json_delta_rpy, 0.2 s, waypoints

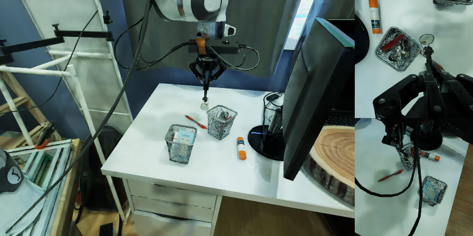R 583 256 216, 1 -2 -100, -90 44 -2, 9. Camera 308 -313 500, 23 79 -57, 96 -28 0

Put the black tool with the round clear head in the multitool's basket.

{"arm": {"position": {"x": 34.2, "y": -47.0, "z": 35.3}, "rotation": {"roll": 19.5, "pitch": -8.0, "yaw": -28.6}, "grip": 0.01}}
